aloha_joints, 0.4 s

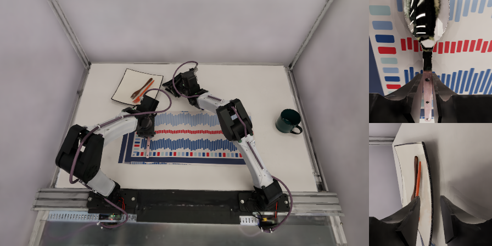R joints 32 151 115 12 -10 72, 560 115 40, 69 61 -40, -12 -44 -89, 28. L joints -28 92 53 -28 -11 -25, 281 182 32, 33 1 -94, 2 -100 0, 11. Camera -168 5 942, 49 1 -87, 2 -100 0
[-0.483, 1.598, 0.924, -0.482, -0.193, -0.428, 0.13, 0.559, 2.637, 2.004, 0.216, -0.171, 1.259, 0.33]

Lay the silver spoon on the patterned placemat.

[-0.485, 1.607, 0.911, -0.459, -0.198, -0.430, 0.00, 0.559, 2.637, 2.004, 0.216, -0.171, 1.259, 0.33]
